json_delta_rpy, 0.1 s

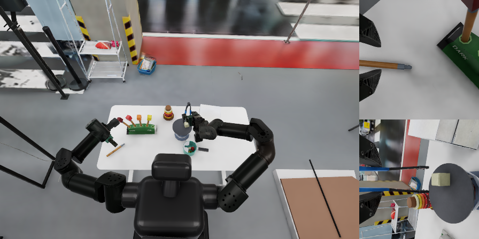R 581 -93 290, 77 23 -59, -28 96 1, 41. L 445 440 79, 13 -9 -99, -65 -76 -1, 41. Camera -169 -22 1339, 55 -1 -83, 1 -100 2

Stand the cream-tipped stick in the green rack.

{"right": {"grip": 0.42}, "left": {"position": {"x": -3.1, "y": -0.3, "z": 0.1}, "rotation": {"roll": 1.0, "pitch": 1.5, "yaw": -0.8}, "grip": 0.44}}
